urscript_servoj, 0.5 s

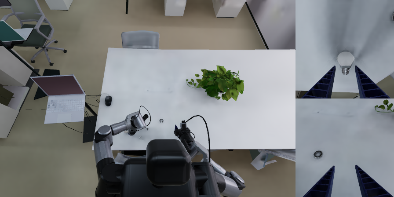R joints 7 -51 29 -133 9 48 -37, 365 -225 121, 81 13 -57, 16 -99 0, 46. L joints -62 35 -73 -80 56 92 108, 345 201 24, -6 32 -94, -99 -16 0, 44. Camera 48 51 1256, 45 -2 -89, -2 -100 1
servoj([0.1211, -0.8935, 0.5136, -2.3172, 0.1524, 0.8409, -0.6373]) # right
rq_move(141) # right
servoj([-1.0867, 0.6057, -1.2716, -1.3957, 0.9770, 1.6005, 1.8777]) # left
rq_move(146) # left

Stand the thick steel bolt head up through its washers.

rq_move(140) # right
servoj([-1.0792, 0.5922, -1.2831, -1.3732, 0.9651, 1.5805, 1.8839]) # left
rq_move(255) # left
